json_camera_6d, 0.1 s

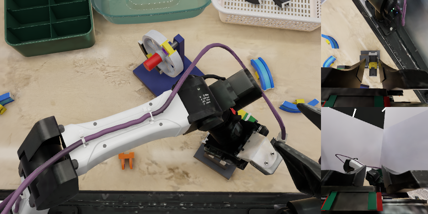R 165 28 391, -71 -59 -38, 56 -81 20, 54. L 166 97 721, 57 59 57, -59 78 -22, 42. Camera 848, -1 -33 -94
{"right": {"position": [0.165, 0.028, 0.391], "rotation": [0.423, 0.072, -0.903, 0.558, -0.806, 0.197], "gripper": 0.054}, "left": {"position": [0.166, 0.097, 0.721], "rotation": [0.571, 0.214, -0.793, -0.592, 0.776, -0.217], "gripper": 0.042}}

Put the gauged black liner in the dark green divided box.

{"right": {"position": [0.165, 0.028, 0.391], "rotation": [0.423, 0.072, -0.903, 0.558, -0.806, 0.196], "gripper": 0.054}, "left": {"position": [0.173, 0.109, 0.743], "rotation": [0.579, 0.184, -0.794, -0.586, 0.771, -0.248], "gripper": 0.042}}
